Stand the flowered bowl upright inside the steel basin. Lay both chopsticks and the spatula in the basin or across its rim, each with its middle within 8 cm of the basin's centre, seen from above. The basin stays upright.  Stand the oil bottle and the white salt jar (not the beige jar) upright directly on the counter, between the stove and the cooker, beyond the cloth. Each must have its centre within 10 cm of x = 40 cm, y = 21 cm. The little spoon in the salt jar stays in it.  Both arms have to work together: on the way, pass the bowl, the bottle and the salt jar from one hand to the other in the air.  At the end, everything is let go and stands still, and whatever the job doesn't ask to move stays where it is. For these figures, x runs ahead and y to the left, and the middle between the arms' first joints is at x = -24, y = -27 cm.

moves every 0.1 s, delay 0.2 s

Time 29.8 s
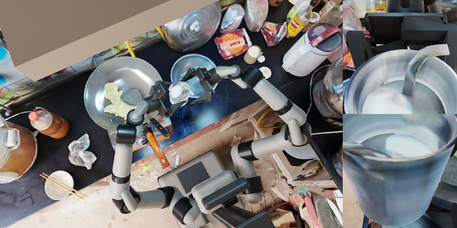C575 R508725333416536459455498589088e613731295 L502715330584526547549501413076e452747234

R514496494504501495500 L438495488501486499490
R513491482508502490500 L435493485501485499490
R514488473511502487500 L436493484500486499490
R515486467513503485500 L439492483501486500490
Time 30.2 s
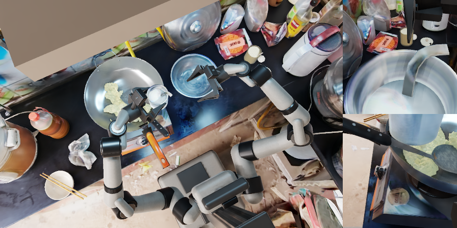C575 R515724334417542462457497590088e617733295 L480715326574526562564500423076e449752228

R516487466514503484500 L440492483501486500490
R517485464515503483500 L441495482501485500490
R517486465515504483500 L441498482501484500490
R514489469513504484500e496485474 L442502480501483500490
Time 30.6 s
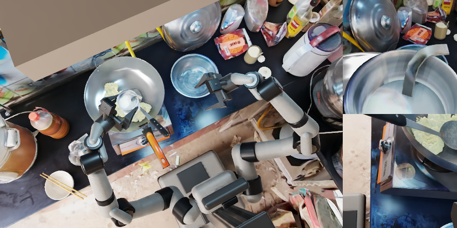C575 R522719323427564476461490592088e618727286 L454715321559526577579500439076e447754222

R512491472511503486500 L441505480501482500490
R508494482507502490460 L440507480501482500490
R505497490504501494460 L440508481501481500490
R502501496501501497460 L441508482501481500490
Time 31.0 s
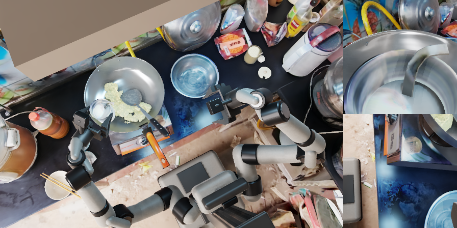C575 R527714312440580492462481591082e617721276 L430717313538526589592500460076e446757216

R501502499500501498474e499496491 L442510484501482500490
R501502499500500499489e499496491 L449519493500483500490
R499502497 L455525501501484500490
R498502497 L465537515500487500490
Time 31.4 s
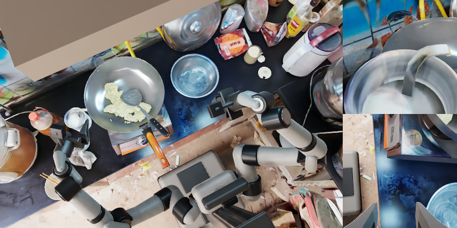C575 R529713311442582495464480591029e617720273 L406722307514526596599500486076e445761213

R499503500 L472544524500490499490
R500502500 L479547531500491500490
Re499496492 L485548537500492501490
Re499496491 L490550539499493501490
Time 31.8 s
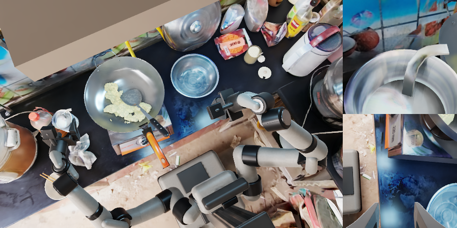C575 R529713310443582495463480591028e617719271 L389738311493526596600499508076e443768213

L490551536500493500490
R499499498 L492552533500492500490e497507505
L492556532499491500490e497505505
L494553528500491501490
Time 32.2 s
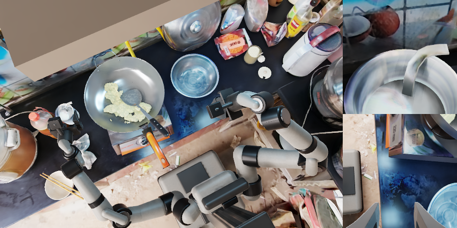C575 R529714310443582494463481591028e616718270 L382759324480526595598500521076e442775216

L494545527502491501490
Re499497492 L496547525501492500490
Re498496492 L500548525499494500490e499501517
L499538516500495500490e499497512
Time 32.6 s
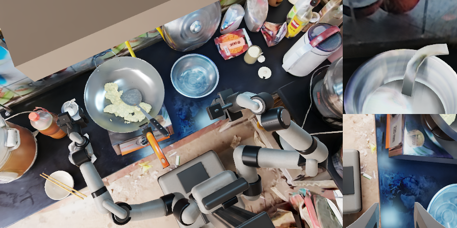C575 R528713310443582494462480590028e616718269 L377780334467525591594500535076e441779219

L501523513501497501490
L503505511503499502490
L504506508
L502508503e499491502
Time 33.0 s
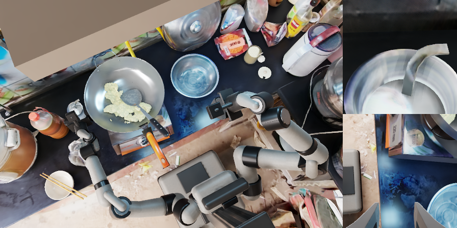C575 R529714310443582494463480591028e616718268 L376797339460527588591500542076e441780223

L502505503e499488502
Re498497493 L504502503
Re498497493 L503502503
L502504502
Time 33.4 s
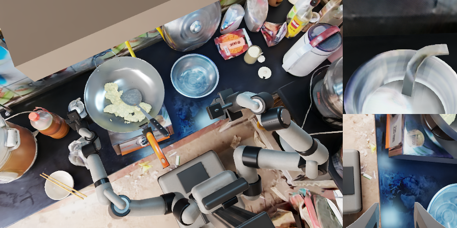C575 R528713310443582494462480591028e616717267 L376798340460524588591501541076e441777225

L502504501e500493502
L502504501e500493501
L503503502
L503501502
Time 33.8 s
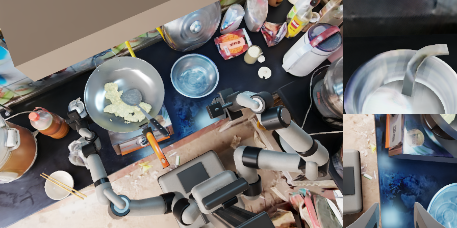C575 R529714310443582494463481591028e616717266 L376798340460524588591501541076e441776225

L501503500
L500503500
L502501501
hold
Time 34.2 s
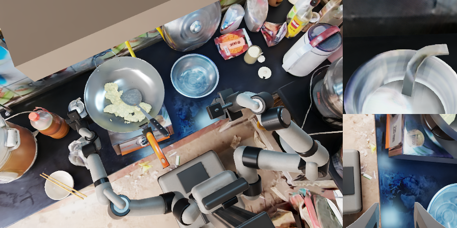C575 R528713310443582494462480591028e616717266 L376798341460524588591501541076e441776225

hold
hold
hold
L500501500499500500514
L500501500499500500514
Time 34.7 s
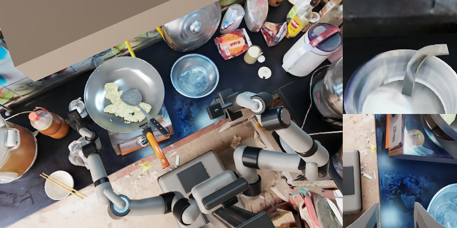C575 R528713310443582494462480590028e616717266 L377798341460524588591501541076e441776225

L499500500500500500513
L500497500
L500497500
L500497501
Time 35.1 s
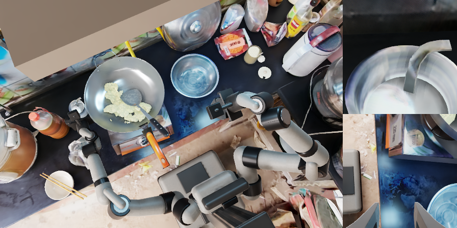C575 R528713310443582494462480591028e616717266 L376799340460525588591501541088e441776225

hold
L501497497
L502496494
L505492486
L505482479e499489476
L505469471500499499500e500489467
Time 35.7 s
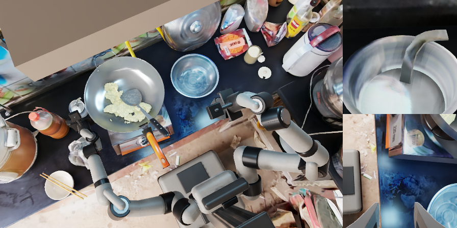C575 R528713310443582494462480591028e616717266 L378800339461527588591500540088e440776222

L503460464500498498500
L501454456499497497500
L502451453498497496500
L499454450498497495500
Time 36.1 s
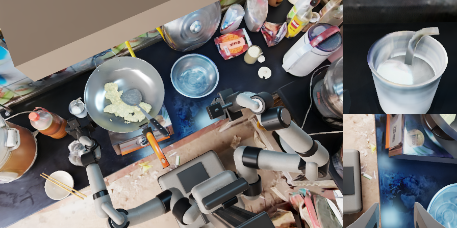C575 R528713310443582494462480591028e616717266 L381792327462531587591498541088e441775211

L498459449499497495500
L494475445498497495460
L492487442498498496460
L489499440498498495460
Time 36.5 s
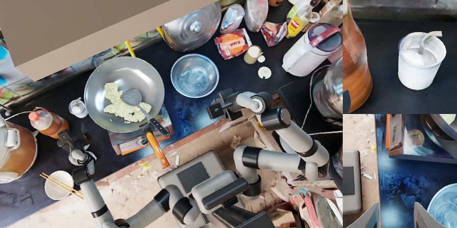C575 R528713310443582494462480591028e616717266 L382777307462539584589493544081e443780200

L486506437498498495473
L484508436498498495489
L485508436499497495500
L485513437498497494500
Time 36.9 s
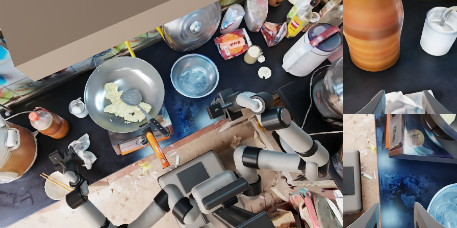C575 R528713310443582494462480591028e616717266 L379776284463544581588490546029e447789193

L486514436497498493500
L486513436497498493500
L487513438497498494500
L487515440496498494500
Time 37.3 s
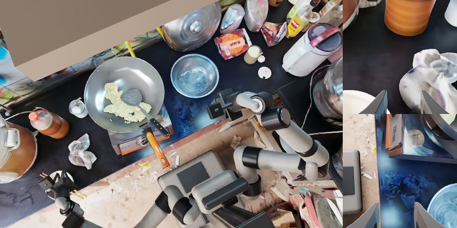C575 R528713310443582494462480591028e616717266 L373778258464549579586486548027e451794188

L489514443496499494500
L491511455496499495500
L493508465497499497500
L497504483
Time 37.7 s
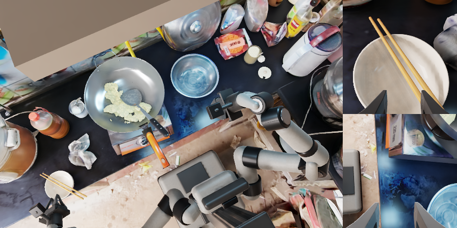C575 R528713310443582494462480591028e616717266 L368783232465555576583481552027e455795184

L498501492
L499500498e497504504
Le497503504
L501496501
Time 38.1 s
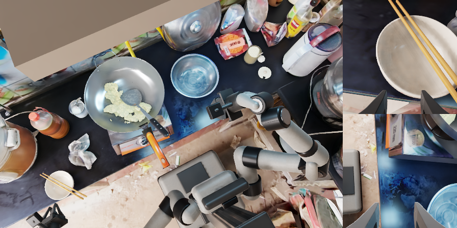C575 R528713310443582494462480591028e616717266 L367785225466558574583481553027e455795183

L501495498
L501499499
hold
hold
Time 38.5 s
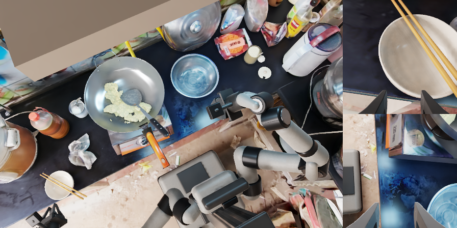C575 R528713310443582494462480591028e616717266 L366785226466559574583482553027e455796184

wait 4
L497501503498500498500
L494504505496499497500
L484510511491497495500
L478515517488497493500
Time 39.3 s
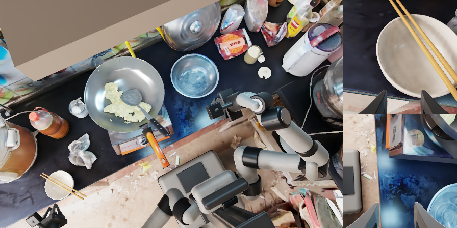C575 R528713310443582494462480591028e616717266 L367785226467558574583480553027e454795185

L475521522487497491500
L476519524487497492500
L480517522491498495500
L484515521494499499500
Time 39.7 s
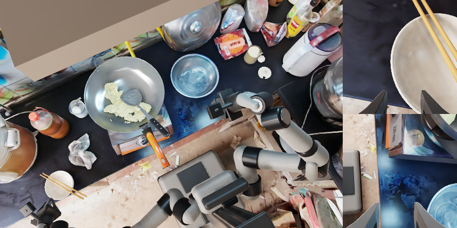C575 R528713310443582494462480591028e616717266 L358792231471572563578479559027e448788193

L488515513496499501500
L491518507496499500500e497496501
L494515503497499500486e498497498
L496501503500500502486
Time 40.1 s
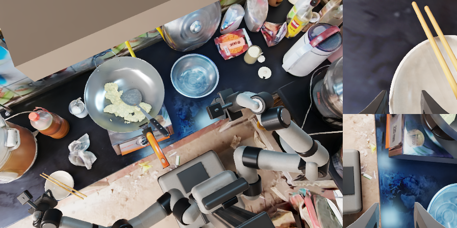C575 R528713310443582494462480591028e616717266 L353798239473577559576479561027e444783200

L496493501501500503479
L497498500499500501487
L497499499499499501495
L497499499499499501495
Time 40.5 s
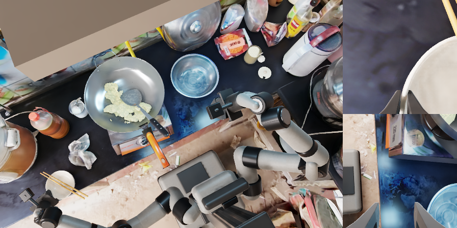C575 R528713310443582494462480591028e616717266 L353801240474578558576479562005e444782199

L498499499499500501495
L498499499
hold
hold
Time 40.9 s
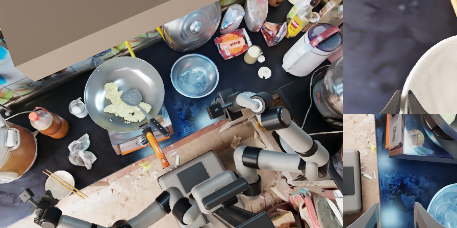C575 R528713310443582494462480591028e616717266 L353801240474577558576479562005e444782199

hold
hold
hold
hold
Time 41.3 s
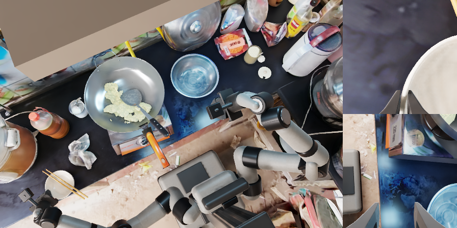C575 R528713310443582494462480591028e616717266 L352801240474577558576480562005e444782200

L500498500
L500497500
L501491503
L503487506
L505476513501502500495
L507470518501503499495
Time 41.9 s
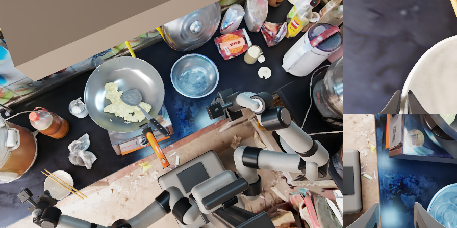C575 R528713310443582494462480591028e616717266 L352798240472577557576481562005e443780201

L509461525501505499495
L510455531500506500495
L513449536500507500495
L515447539500507500495
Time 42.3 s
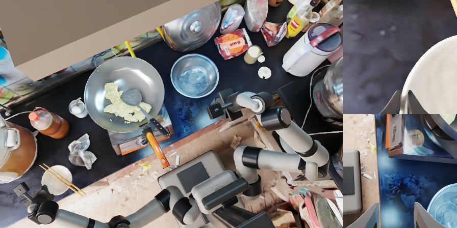C575 R528713310443582494462480591028e616717266 L354786247476577559579481558005e442773206

L520448538501508501495
L525450537501509501495e509461517
L531455532501509499495e510463507
L536454529501509500495
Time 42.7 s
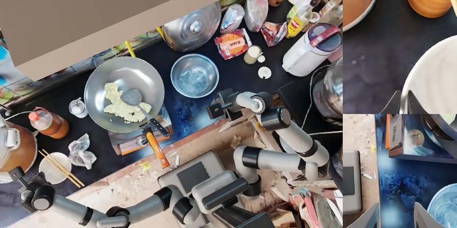C575 R528713310443582494462480591028e616717266 L360767261481578560584481551006e443759216

L544455528501509501495
L549460525500509500495
L551463521501509499495
L550465518501508499495
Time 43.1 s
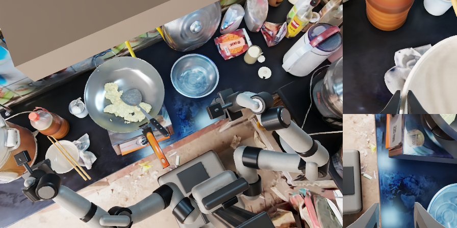C575 R528713310443582494462480591028e616717266 L375750273488578562590482540006e447747216

L552464520502509499495
L552464521501509499495
L554468523500509500495
L555472524500510500495
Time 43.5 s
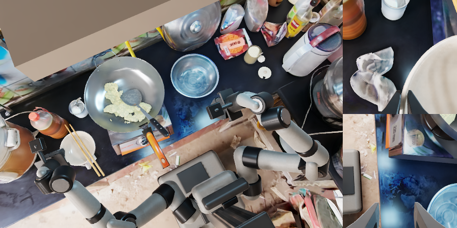C575 R528713310443582494462480591028e616717266 L394735281496577564594481529006e453736213

L555481526500511499495
L555484528500511499495
L558490531500513499495
L557495532499513499495
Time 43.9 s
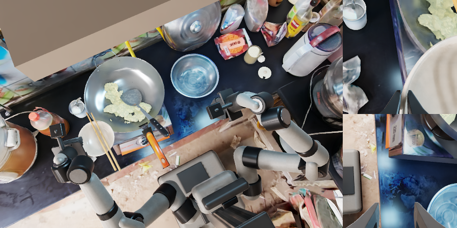C575 R528713310443582494462480591028e616717266 L414725290504577564597482516006e461728215

L556499532499513498495e512490513
L553503533498512498495e513490516
L552499532499512500495
L554497532500513500495
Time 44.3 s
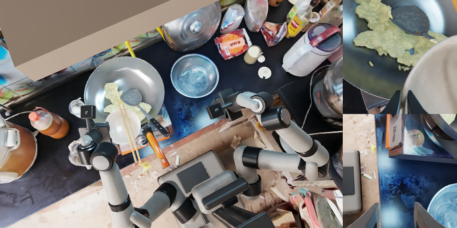C575 R528713310443582494462480591028e616717266 L439721303518576562598480497006e465724219

L553500532499512500495
L551501532498512500495e518491525
L549506529498513499495e516493521
L549509526499514500495
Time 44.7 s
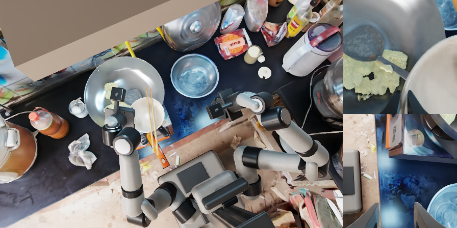C575 R528713310443582494462480591028e616717266 L461718316528576558596482478006e470721228

L544515520500515499495
L543522516500517499495
L537534511499519499495e490509503
L535540507498520499495e488509499
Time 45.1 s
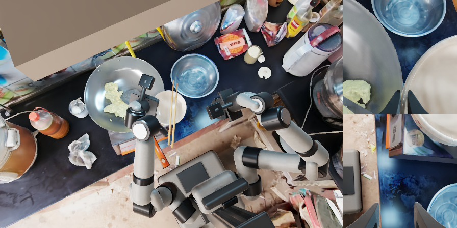C575 R528713310443582494462480591028e616717266 L482721326539577551589483458006e474720234

L533537502498519498495
L527533501500517498495
L524529500500515498495
L519525500499512498495
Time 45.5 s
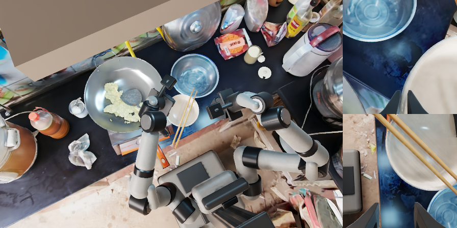C575 R528713310443582494462480591028e616717266 L497735329551578537574483435006e471724236

L511516500499508498495
L508510500500505499495
L504506499
L502503499
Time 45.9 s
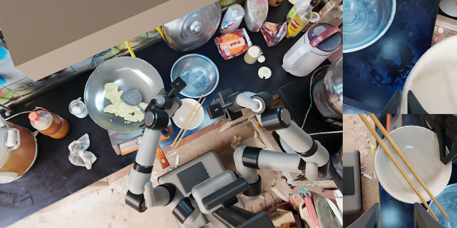C575 R528713310443582494462480591028e616717266 L504743330556578529563482425006e468727238

hold
hold
L500502499
L500502499
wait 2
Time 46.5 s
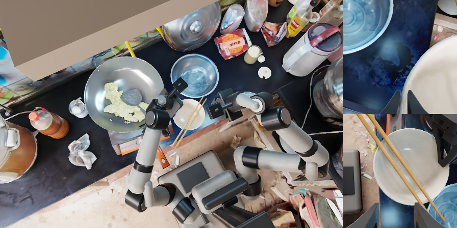C575 R528713310443582494462480591028e616717266 L505744330556578528562482424006e467728238

hold
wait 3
R500504499501498499500
R499507498502496498500
R497517497504491495500
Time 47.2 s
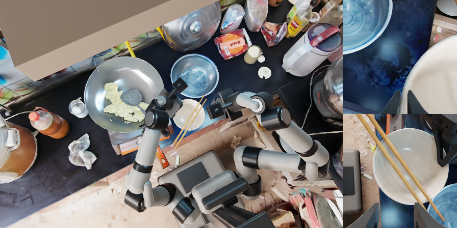C575 R528714310443582494462480590028e616717266 L505744329557577528562482424006e467728238

R497523497505488493500
R496531496506484491500
R496533497507482490500
R496535496506483491500
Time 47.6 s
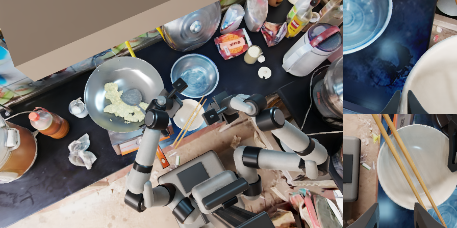C575 R527721309450587493449478583028e617718268 L505744329557577528562482424006e467728238

R495534495505485492500
R494532497504489494500e500502504
R493529498503492496500e500500502
R494524499502496498500
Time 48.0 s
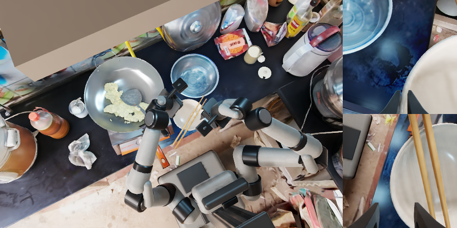C575 R525733306463592490431480569028e618720272 L505744329557577528562482424006e467728238

R494519499
R495513500
R497508499
R498503499500500500486
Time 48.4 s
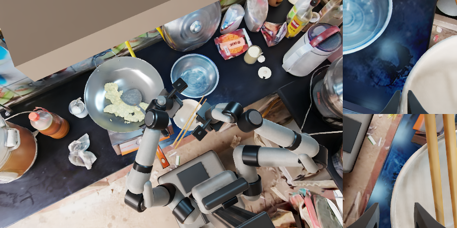C575 R523743306467594491425480564028e618720272 L505744329557577528562482424006e467728238

R499502498499500500486
R499501499500500500479
R499500500500500501487
hold
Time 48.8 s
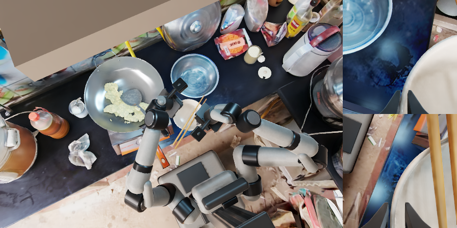C575 R522745306467594491425480563009e618720273 L505744329557577528562482424006e467728238

hold
hold
hold
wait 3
L500500500500500500523
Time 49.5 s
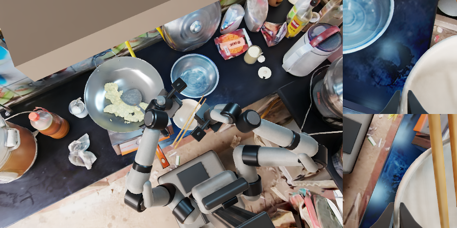C575 R522745306467594491425480564004e618720273 L505744330557577528563482424006e467728238

L500500500500500500523
L500500500500500500518
hold
hold
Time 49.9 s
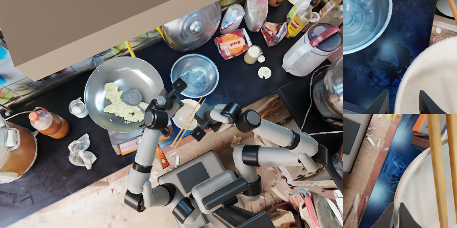C575 R521745306466594491426479564004e618720273 L505744329557577528562481424025e467728238

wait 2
L497497499
L495494498
R501501501 L490487496
R501502502 L486480494
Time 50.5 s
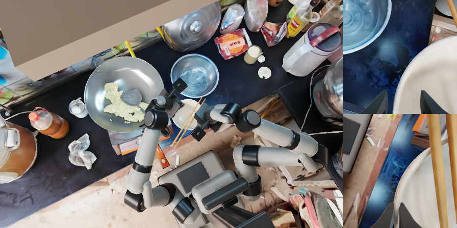C575 R521745306466594491426479564004e618720273 L505744329557577527562481424027e467728238

R503505512 L480470492504495500500
R505508521499501500497 L480463489506492500500
R509514537498502500497 L478453486510487500500
R511517546498503501497 L477449484512483500500
